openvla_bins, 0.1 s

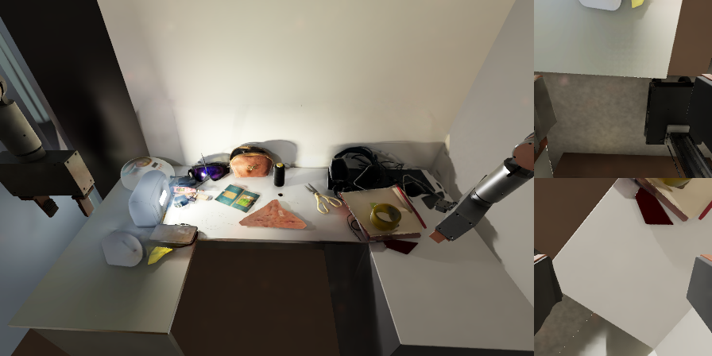R 459 128 657, 3 59 81, 77 -53 36, 72. L -447 70 576, -1 77 64, 100 -1 2, 72. Base. Camera 810, 1 -78 -63

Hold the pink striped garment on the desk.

128 128 128 128 128 128 254 128 128 128 128 128 128 255 132 127 128
